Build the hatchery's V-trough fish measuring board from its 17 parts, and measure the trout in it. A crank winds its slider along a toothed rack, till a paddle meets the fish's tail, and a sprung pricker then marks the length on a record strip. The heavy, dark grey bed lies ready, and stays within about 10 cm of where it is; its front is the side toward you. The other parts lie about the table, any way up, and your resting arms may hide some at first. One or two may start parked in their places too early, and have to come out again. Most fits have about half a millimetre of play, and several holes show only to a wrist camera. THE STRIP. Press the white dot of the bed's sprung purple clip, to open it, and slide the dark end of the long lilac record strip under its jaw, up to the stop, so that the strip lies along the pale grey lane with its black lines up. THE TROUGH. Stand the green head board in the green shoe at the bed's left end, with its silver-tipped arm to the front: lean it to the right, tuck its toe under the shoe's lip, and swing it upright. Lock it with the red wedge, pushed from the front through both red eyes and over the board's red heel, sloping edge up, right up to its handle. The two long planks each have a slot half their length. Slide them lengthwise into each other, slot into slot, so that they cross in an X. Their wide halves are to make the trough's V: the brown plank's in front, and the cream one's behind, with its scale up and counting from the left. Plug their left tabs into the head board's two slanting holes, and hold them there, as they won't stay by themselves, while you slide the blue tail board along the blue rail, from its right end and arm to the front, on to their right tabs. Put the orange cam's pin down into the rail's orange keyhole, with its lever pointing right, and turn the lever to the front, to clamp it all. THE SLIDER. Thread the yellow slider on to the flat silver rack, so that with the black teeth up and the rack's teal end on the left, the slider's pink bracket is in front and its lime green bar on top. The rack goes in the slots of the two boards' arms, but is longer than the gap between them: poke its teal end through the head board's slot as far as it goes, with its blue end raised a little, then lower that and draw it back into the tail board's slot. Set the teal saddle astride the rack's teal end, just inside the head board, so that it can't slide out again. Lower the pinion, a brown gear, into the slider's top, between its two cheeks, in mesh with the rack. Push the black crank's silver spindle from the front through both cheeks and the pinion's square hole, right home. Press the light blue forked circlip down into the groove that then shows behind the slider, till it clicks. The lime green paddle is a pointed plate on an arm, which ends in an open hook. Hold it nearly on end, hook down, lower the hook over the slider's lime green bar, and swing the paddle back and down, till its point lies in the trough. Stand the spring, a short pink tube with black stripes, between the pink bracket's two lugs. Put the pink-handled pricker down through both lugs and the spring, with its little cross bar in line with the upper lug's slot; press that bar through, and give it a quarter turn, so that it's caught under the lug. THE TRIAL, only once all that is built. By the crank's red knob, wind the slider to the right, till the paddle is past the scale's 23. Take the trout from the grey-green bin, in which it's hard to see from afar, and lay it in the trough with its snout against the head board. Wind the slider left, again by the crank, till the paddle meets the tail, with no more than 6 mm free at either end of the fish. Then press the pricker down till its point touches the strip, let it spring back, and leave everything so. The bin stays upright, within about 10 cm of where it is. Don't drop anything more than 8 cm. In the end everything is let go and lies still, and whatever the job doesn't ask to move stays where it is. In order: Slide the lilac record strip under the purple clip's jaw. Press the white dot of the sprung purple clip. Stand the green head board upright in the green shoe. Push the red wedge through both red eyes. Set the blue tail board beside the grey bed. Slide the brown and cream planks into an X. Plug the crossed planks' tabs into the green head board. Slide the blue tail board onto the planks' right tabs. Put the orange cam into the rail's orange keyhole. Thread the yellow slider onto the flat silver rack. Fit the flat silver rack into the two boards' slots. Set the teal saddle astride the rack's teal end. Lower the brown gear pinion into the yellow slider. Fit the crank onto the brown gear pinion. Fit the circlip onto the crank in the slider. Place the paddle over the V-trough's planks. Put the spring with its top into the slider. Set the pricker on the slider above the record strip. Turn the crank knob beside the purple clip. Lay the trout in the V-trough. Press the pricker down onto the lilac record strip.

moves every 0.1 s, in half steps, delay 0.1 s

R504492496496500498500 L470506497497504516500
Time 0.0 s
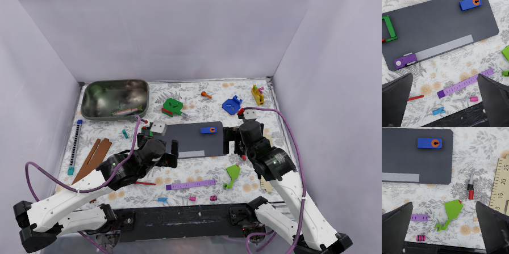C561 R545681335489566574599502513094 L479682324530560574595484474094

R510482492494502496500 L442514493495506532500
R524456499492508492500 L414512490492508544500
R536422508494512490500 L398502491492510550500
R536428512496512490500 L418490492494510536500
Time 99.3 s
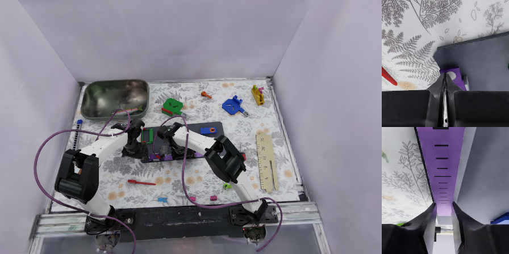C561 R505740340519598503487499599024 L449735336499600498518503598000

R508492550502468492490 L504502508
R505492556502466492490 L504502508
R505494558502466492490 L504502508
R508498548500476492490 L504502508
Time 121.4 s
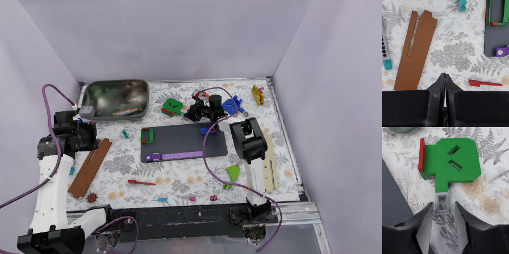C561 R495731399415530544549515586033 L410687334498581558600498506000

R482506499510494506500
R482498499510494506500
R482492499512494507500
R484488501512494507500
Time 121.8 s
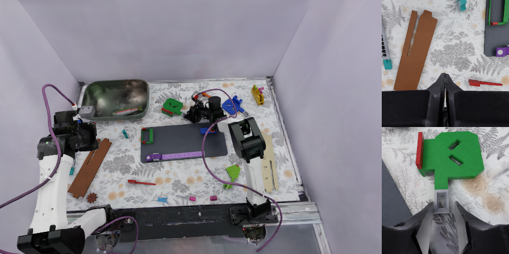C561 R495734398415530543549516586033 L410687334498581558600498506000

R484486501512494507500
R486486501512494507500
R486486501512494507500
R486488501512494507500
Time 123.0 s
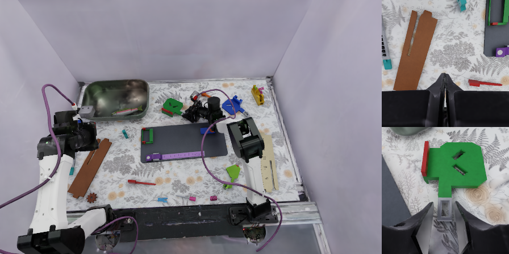C561 R492732398413525542546513588033 L410687334498581558600498506000

R502502500
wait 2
R498502504
R492504508500502498500
R483506511
R477508515
R479506515
R479502519
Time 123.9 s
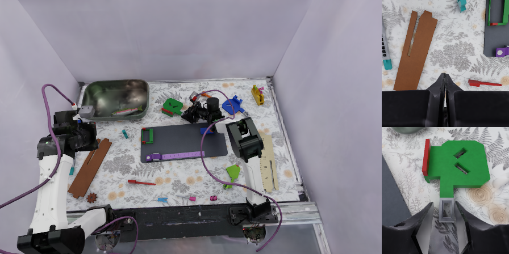C561 R491734398413526542546513588033 L410687334498581558600498506000

R481498521
R481496523
R479500521
R479502519
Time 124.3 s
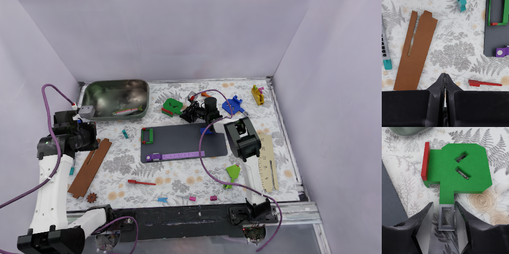C561 R489734399413525542546513588033 L410687334498581558600498506000

R479500521
R485498519
R489496516
R493496514
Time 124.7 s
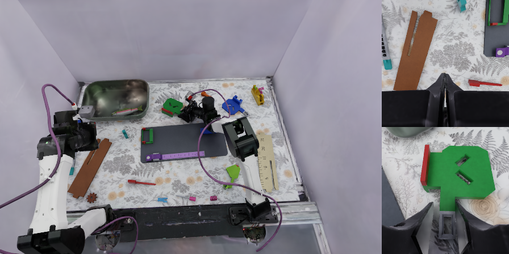C561 R486735400413525541545513588033 L410687334498581558600498506000

R495496514
R495496514
R495496514
R495496512
R498500506
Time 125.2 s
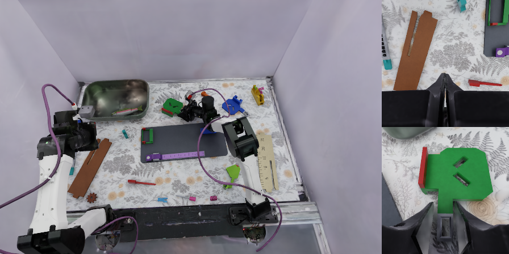C561 R486734401413526542546512588033 L410687334498581558600498506000

hold
hold
hold
hold
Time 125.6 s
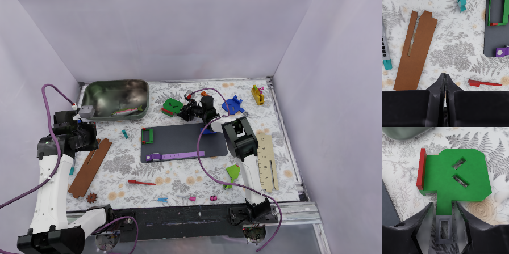C561 R486734402414526543547512587033 L410687334498581558600498506000

hold
R500498500500500502467
R500498500500500502467
R500498500500500502479
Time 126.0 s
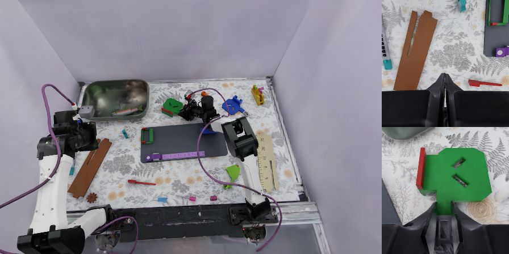C561 R486735402414526543547513587021 L410687334498581558600498506000

R500498500502500500479
R500498500502500500479
R500488498500500500490
R502478498498500500490
R502456498
R502434500502500500490
R500436500
R500438500
R500442504
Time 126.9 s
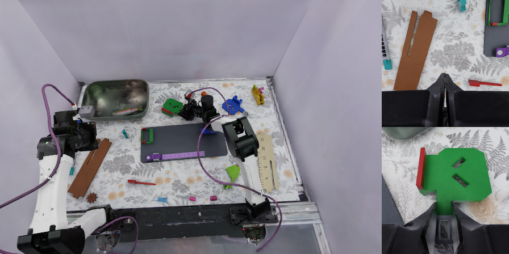C561 R486734401414528542547514587021 L410687334498581558600498506000

R500442504506500502490
R500442504508500502490
R500446506508500504490
R498450508510500504490
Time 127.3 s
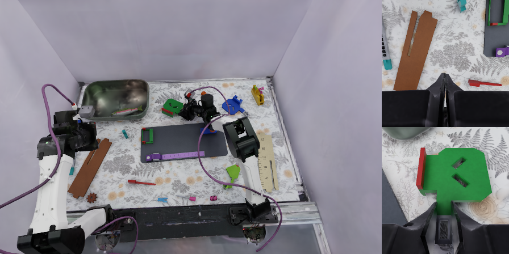C561 R486732401414529542548516587021 L410687334498581558600498506000

R498466508510500504490
R498482506506500502490
R498494506
R498498504
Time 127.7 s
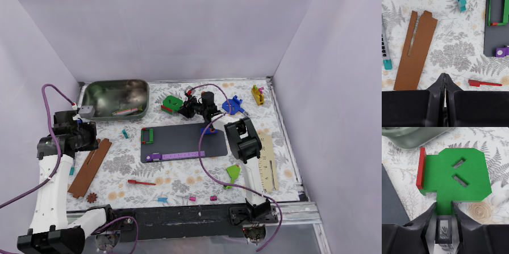C561 R486727401414527543547514587021 L410687334498581558600498506000

R498498504
hold
hold
hold
hold
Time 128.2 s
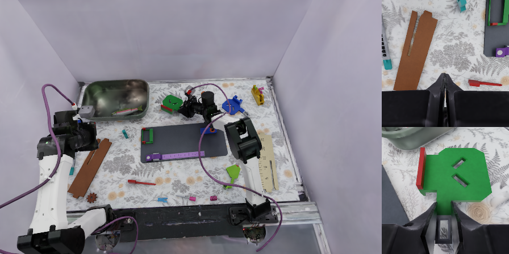C561 R486726402414527543547513587021 L410687334498581558600498506000

hold
R500504502
R500506500
R500506500
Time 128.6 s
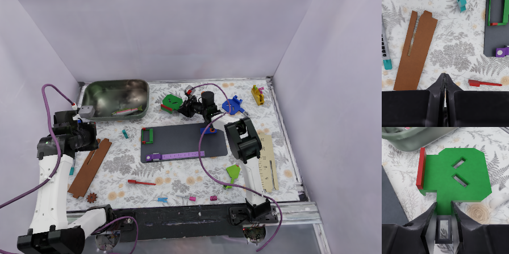C561 R486726402414526543547513587021 L410687334498581558600498506000

R502508500
R502508500
R502486502498500496490 L511494521494490496528
R502464504498502492490 L524486539488478491528
R499440514507506488490 L537482560486474489524
R499420522517508485490 L545490562486474489500
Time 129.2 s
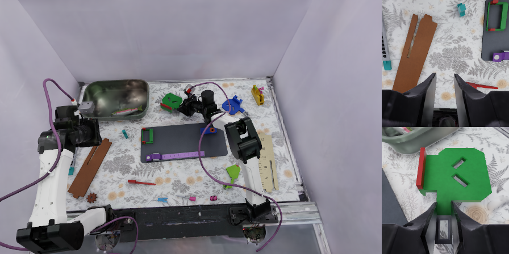C561 R485724403414526544548512587021 L412684339497582557599497510027

R499404524527510483490 L544496552486474489500
R495410524533510481490 L546498550486474491500
R497430520533510479490 L550500552486474493500
R499454516531510477490 L550504548486476493500
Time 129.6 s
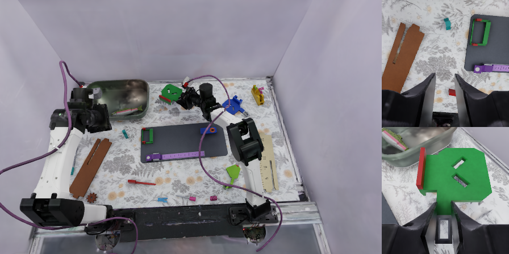C561 R484713408418525551552499585021 L419682351496584554598492519027

R503478514529512475490 L554514545486476495500
R507486514529514475490 L554518541488476497500
R507484516529512475490 L552516538490478498500
R507486514531512475490 L556522539490478500500
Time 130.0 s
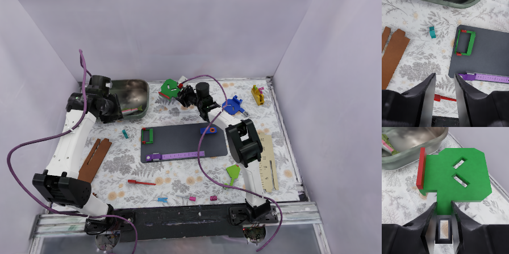C561 R483711410423525558555483581021 L429683362494586550596490528027

R509488514531514475490 L556524537490478500500
R509488512531514477490 L555526533492478502500
R509494512533514475490 L559532531492480502500
R512502511533514473490 L559536529492482502500
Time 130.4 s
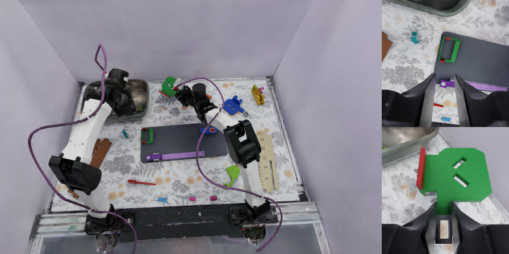C561 R483711412428525565557468576021 L440685370492587548593489535027

R512508507531514475490 L551532524494484502500
R514518505531516471490 L547538520494488504500
R514524503534518467490 L541542516494490504500
R516528501536520464490 L526530509494492504500
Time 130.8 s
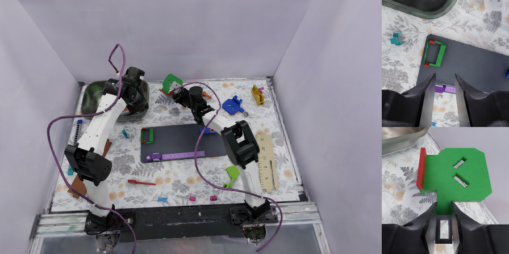C561 R483711414434523572556452567021 L449690376491588547591489539027

R516534499538520462490 L510520500496494504500
R516538495536522460490 L498510496496494504500
R516544493536524458490 L492502492498496506500
R515550487532524455490 L492502492498496506500
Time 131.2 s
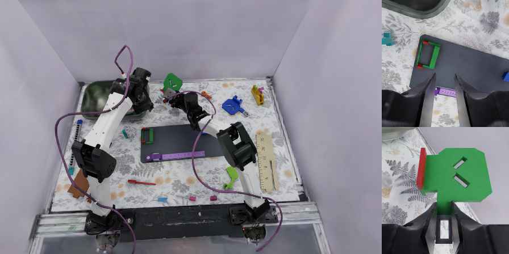C561 R482712413443519580552433553021 L452693378490588546591489541027

R513558481530524455490 L492504490496498506500
R513560475524524457490 L494504490
R513556473522524459490 L496504492
R513546471522524459490 L498502494
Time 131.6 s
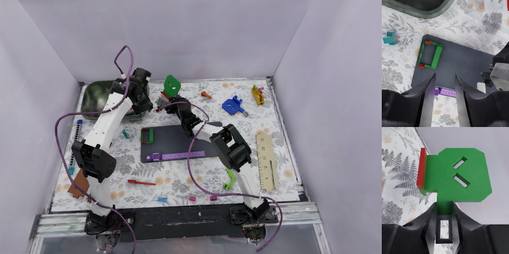C561 R481715411453516587543418538021 L451693377488588545590491542027

R513540469522524459490
R512540458522526457490
R508542450522528455490
R499542434520530451490
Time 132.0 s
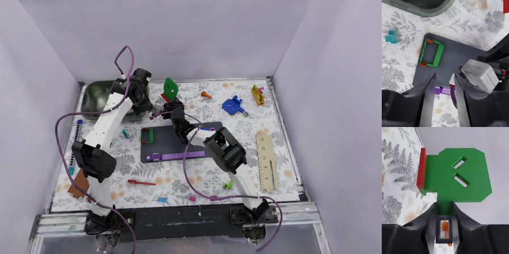C561 R479716406462511592533409525021 L451693376487589544590492542027

R491540424520532449490
R484536415516528451490 L506500504
R468530406514522455490 L510498508504500496500
R472526413512520460490 L510500508
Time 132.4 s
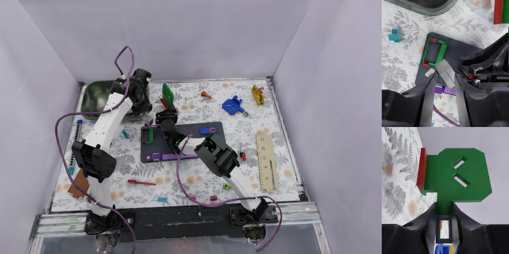C561 R473718396474507596517402512021 L450693376486589543590494543027

R481524423510522464490 L508500506
R485522431508522466490 L504502502
R485518435505520470490
R477508433505518474490
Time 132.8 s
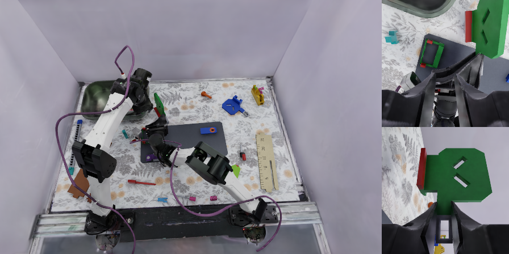C561 R465718383479505598504400506021 L451693377487588545590492542027

R471506433505514478490
R473510439503510478490 L498504496
R480518449501510480490 L498504496
R492524462499510480490 L498504498
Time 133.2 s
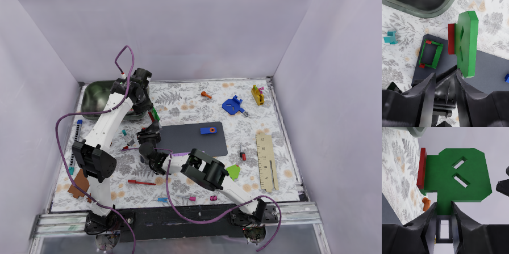C561 R458714372481501598500400501021 L452693377487588545590491542027

R495526470499510480490 L498504498
R499528480499508480490
R497528480497506482490
R493530478497502482490
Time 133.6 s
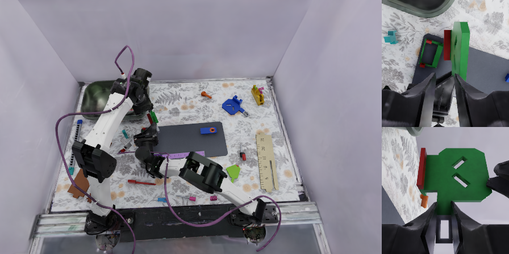C561 R457713369485500599498400500021 L452693377487588545590492542027

R487528475497500484490
R483528475497498482490
R481526473497496484490
R477526473497496482490
